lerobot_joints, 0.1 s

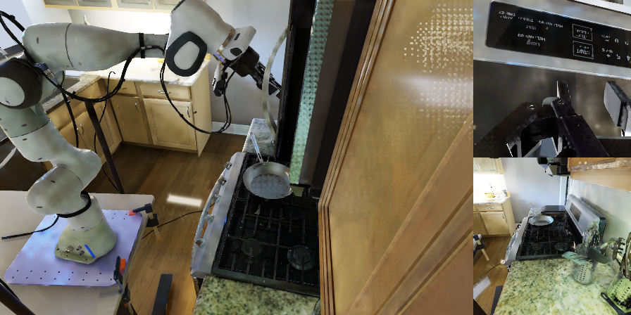R joints -14 -12 22 -107 -1 145 8, 665 103 652, 75 2 -66, -3 100 0, 36. Camera 545 -633 1000, 0 78 -63, 100 1 0
{"j1.pos": -14.4, "j2.pos": -12.3, "j3.pos": 21.7, "j4.pos": -106.9, "j5.pos": -0.6, "j6.pos": 145.0, "j7.pos": 7.7, "grip.pos": 41}

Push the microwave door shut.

{"j1.pos": -14.7, "j2.pos": -7.5, "j3.pos": 22.3, "j4.pos": -102.2, "j5.pos": -2.5, "j6.pos": 145.8, "j7.pos": 7.5, "grip.pos": 41}
